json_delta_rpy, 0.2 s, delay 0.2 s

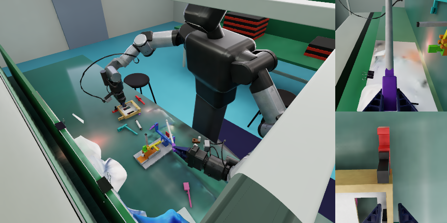R 403 -430 41, -1 -3 -100, 12 -99 3, 21. L 352 196 203, 43 -90 0, 0 0 -100, 16. Camera 644 618 871, -39 -65 -65, -86 51 0

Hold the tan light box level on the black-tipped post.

{"right": {"position": {"x": 0.1, "y": -0.2, "z": -0.3}, "rotation": {"roll": 0.0, "pitch": 0.1, "yaw": -0.1}, "grip": 0.00}, "left": {"grip": 0.00}}
